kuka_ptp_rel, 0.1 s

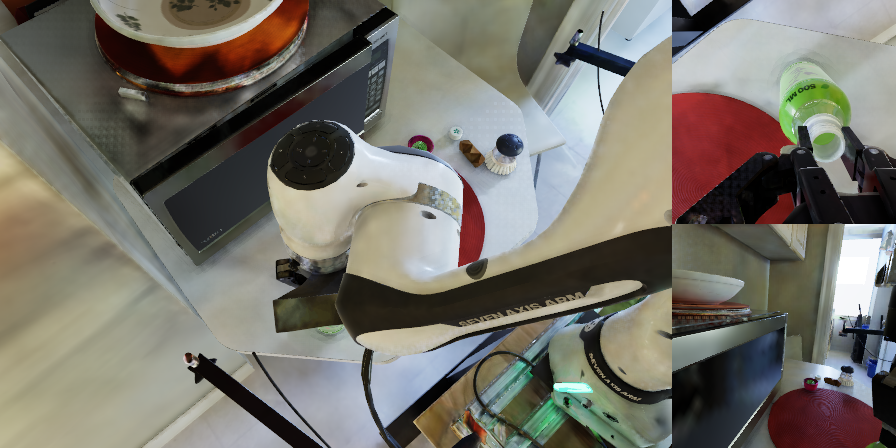R joints 24 -4 15 -143 -1 138 74, 362 283 200, 1 -2 -100, 57 82 -1, 27. Camera 191 410 826, 34 -29 -89, -64 -77 0

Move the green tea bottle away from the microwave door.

PTP_REL {A1 0.16, A2 -0.05, A3 -0.11, A4 -0.05, A5 0.03, A6 0.00, A7 0.03}
GRIP(0.2)
